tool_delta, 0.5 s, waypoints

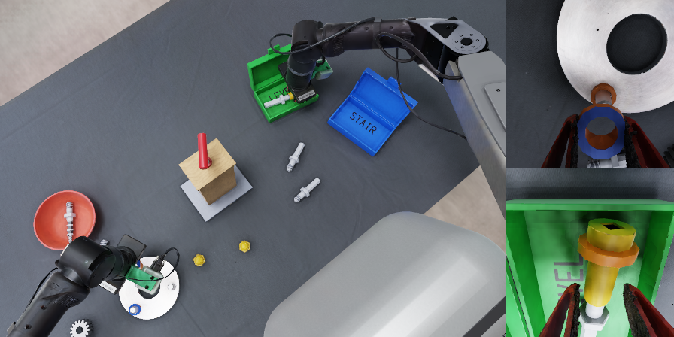R 101 890 454, -2 100 0, 46 1 -89, 28. L -267 860 29, 0 100 1, -48 1 -88, 34. Camera 919, 0 96 28, 100 0 0

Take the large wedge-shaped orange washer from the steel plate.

R501501487500500500499 L500503497500500500487
